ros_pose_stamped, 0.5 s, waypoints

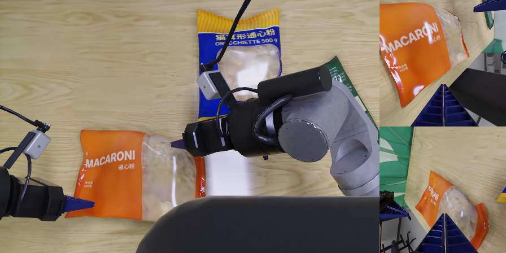R 272 47 103, 6 73 -68, 31 -66 -68, 4. L 166 201 98, -1 -73 -69, -23 -67 71, 3. Camera 142 22 870, 20 0 -98, -1 -100 0
right_pose: {position: {x: 0.2725, y: 0.0466, z: 0.1026}, orientation: {x: -0.908, y: -0.130, z: -0.089, w: 0.389}}
right_gripper: {position: 0.0039}
left_pose: {position: {x: 0.1662, y: 0.2007, z: 0.0979}, orientation: {x: 0.912, y: -0.110, z: 0.042, w: 0.393}}
left_gripper: {position: 0.0033}

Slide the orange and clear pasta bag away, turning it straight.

right_pose: {position: {x: 0.3317, y: 0.1236, z: 0.0835}, orientation: {x: -0.892, y: -0.289, z: -0.132, w: 0.322}}
right_gripper: {position: 0.0027}
left_pose: {position: {x: 0.1111, y: 0.1461, z: 0.0806}, orientation: {x: 0.917, y: -0.163, z: 0.076, w: 0.355}}
left_gripper: {position: 0.0035}
